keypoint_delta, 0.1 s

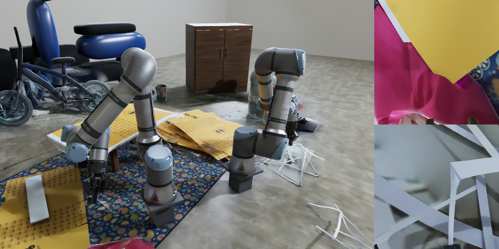R 684 831 1545, 11 99 -11, 33 -14 -93, 4. L -396 742 877, -8 83 -56, 27 56 79, 30. Camera 922, 0 41 91, 100 0 0

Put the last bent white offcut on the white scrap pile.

R504528499501500496498501505 L523512532479498495484487490
